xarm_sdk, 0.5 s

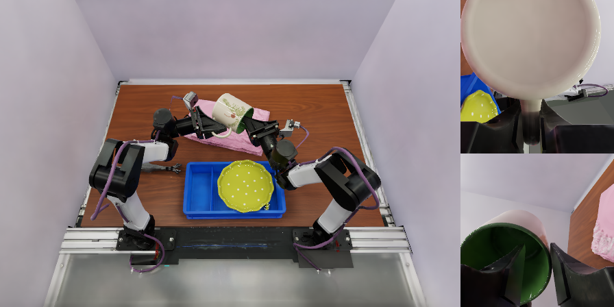R 361 -48 213, 92 36 14, 20 -11 -97, 31. L 321 41 234, 24 -97 8, -15 5 99, 13. Camera -202 13 947, 51 0 -86, 0 -100 0
right.set_servo_cartesian([360.7, -47.6, 213.1, -81.6, -10.1, -70.4])
right.set_gripper_position(302)
left.set_servo_cartesian([320.9, 40.8, 234.2, 85.1, -7.6, 14.8])
left.set_gripper_position(125)

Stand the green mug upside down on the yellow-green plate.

right.set_servo_cartesian([332.3, -93.0, 205.7, -82.6, -10.4, -69.4])
right.set_gripper_position(290)
left.set_servo_cartesian([270.7, 32.1, 228.5, 101.1, -25.4, 10.8])
left.set_gripper_position(0)
